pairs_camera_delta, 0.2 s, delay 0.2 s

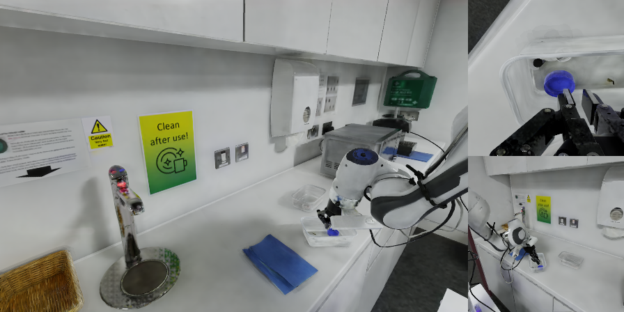R 346 250 803, 5 74 67, -100 2 6, 18. Camera 539, 0 -95 -32

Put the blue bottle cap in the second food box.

position x=-1 y=+5 z=+14 rotation rx=+1.1 ry=-0.2 rz=-1.0 grip=+1
